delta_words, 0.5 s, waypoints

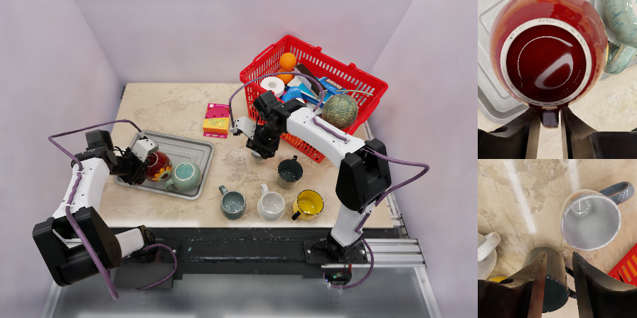R 93 730 426, -32 94 9, 24 -2 97, 30. L -338 758 353, 28 87 42, 76 7 -65, 21. Camera 855, 0 88 48, 100 0 0

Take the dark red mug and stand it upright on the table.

R left 14 up 15 near 1 tipaway 5 cw 6 tipleft 19 open 1 L right 48 up 80 away 19 tipaway 12 ccw 13 tipright 22 close 21
